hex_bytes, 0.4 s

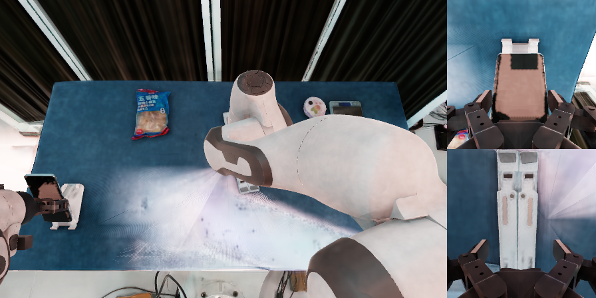R 57 812 339, -2 100 0, -98 -2 -19, 85. L -439 756 160, -1 95 30, -100 -1 0, 73. Camera 870, 1 93 38, 100 -1 0

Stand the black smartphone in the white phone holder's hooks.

8038077FF8008008000038017FD7F98008008009DA
